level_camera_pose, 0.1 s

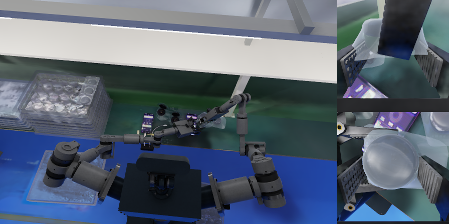R 250 1144 616, -39 92 6, 86 34 38, 57. L 241 1161 616, 85 35 40, 43 0 -90, 56. Camera 1249, 2 85 52, 100 -2 0
R563786404461592506586534538057 L560790404585535540543500410056

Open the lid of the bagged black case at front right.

R563785404462592506586533538054 L560790404585535540543500410044
